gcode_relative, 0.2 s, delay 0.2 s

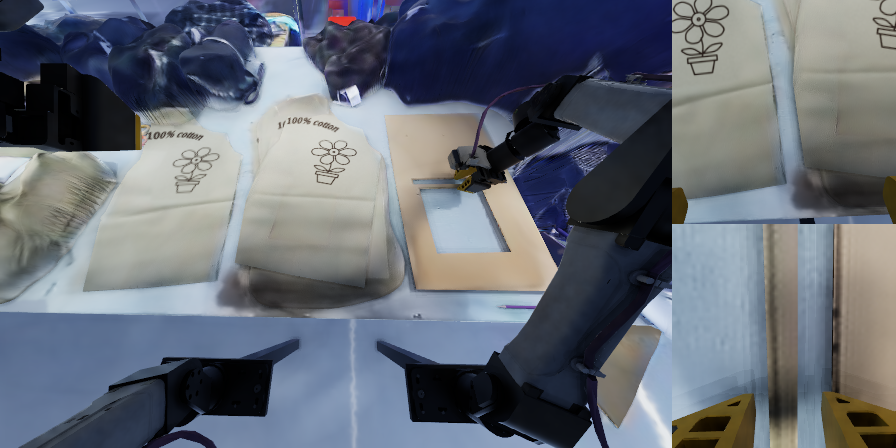R 459 -330 27, 8 36 -93, 99 3 10, 28. L 274 274 317, 49 2 -87, 0 -100 -2, 93. Camera 105 3 452, 46 2 -89, 2 -100 -1

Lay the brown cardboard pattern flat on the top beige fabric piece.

T1 G91 G1 X0.3 Y-0.1 Z0.5
